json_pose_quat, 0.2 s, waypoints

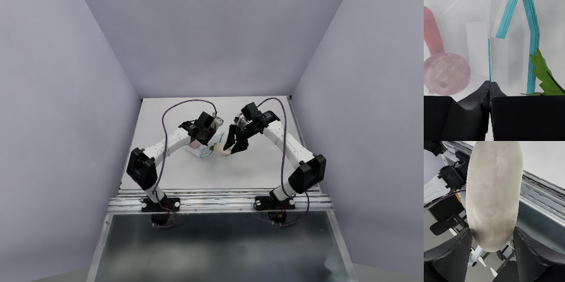R 211 -57 241, -7 69 -72, -8 -73 -68, 46. L 314 53 148, 42 -29 -86, -66 -75 -7, 1. Camera -152 13 951, 50 1 -87, -1 -100 -2
{"right": {"position": [0.211, -0.057, 0.241], "rotation": [0.369, -0.928, 0.023, 0.047], "gripper": 0.046}, "left": {"position": [0.314, 0.053, 0.148], "rotation": [0.062, 0.899, -0.348, 0.260], "gripper": 0.001}}

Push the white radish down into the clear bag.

{"right": {"position": [0.219, -0.048, 0.228], "rotation": [0.377, -0.925, 0.020, 0.033], "gripper": 0.036}, "left": {"gripper": 0.000}}
